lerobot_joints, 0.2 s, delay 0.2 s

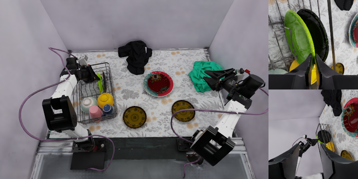R joints -43 60 49 -14 -68 64, 284 -335 308, 88 45 -17, -13 -13 -98, 42. L joints 8 91 67 -30 30 -13, 383 270 150, 59 -42 -69, 2 -85 53, 5. Camera -181 17 960, 51 2 -86, 0 -100 -3
{"right_j1.pos": -42.7, "right_j2.pos": 60.2, "right_j3.pos": 49.1, "right_j4.pos": -14.3, "right_j5.pos": -67.8, "right_j6.pos": 64.0, "right_grip.pos": 46, "left_j1.pos": 8.4, "left_j2.pos": 90.7, "left_j3.pos": 66.8, "left_j4.pos": -29.7, "left_j5.pos": 30.2, "left_j6.pos": -12.8, "left_grip.pos": 6}

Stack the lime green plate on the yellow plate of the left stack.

{"right_j1.pos": -42.7, "right_j2.pos": 60.2, "right_j3.pos": 49.1, "right_j4.pos": -14.3, "right_j5.pos": -67.8, "right_j6.pos": 64.0, "right_grip.pos": 47, "left_j1.pos": 7.1, "left_j2.pos": 90.1, "left_j3.pos": 89.7, "left_j4.pos": -55.8, "left_j5.pos": 24.9, "left_j6.pos": -11.5, "left_grip.pos": 0}
